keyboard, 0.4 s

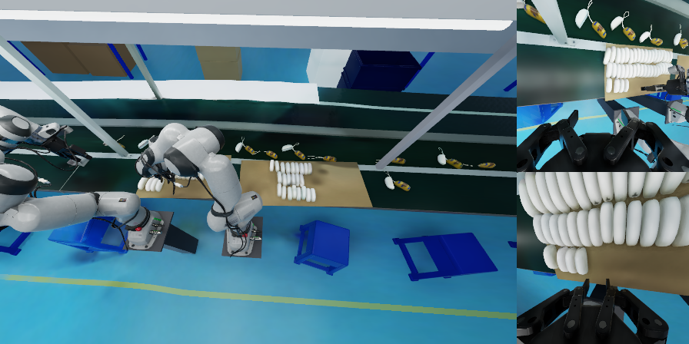R -606 988 518, -27 95 -18, 96 26 -9, 39. L -955 780 542, 31 95 -2, 95 -31 -5, 90. Camera 1084, 0 86 51, 100 0 0

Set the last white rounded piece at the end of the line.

R> d111 w1 k1 q1 l11
